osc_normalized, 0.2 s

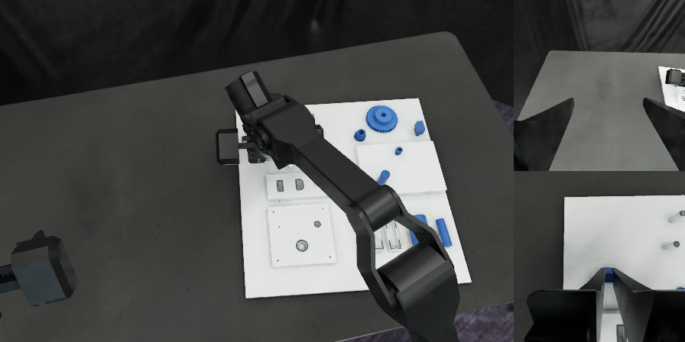R 549 -120 30, 41 -8 -91, -20 -98 0, 7. L 357 241 291, 77 -2 -64, -1 -100 2, 86. Camera 152 -6 749, 44 -10 -89, -25 -97 -1

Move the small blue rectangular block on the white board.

[-0.018, -0.002, 0.074, 0.011, 0.002, -0.005, 0.97, 0.000, 0.000, 0.000, 0.000, 0.000, 0.000, -1.00]
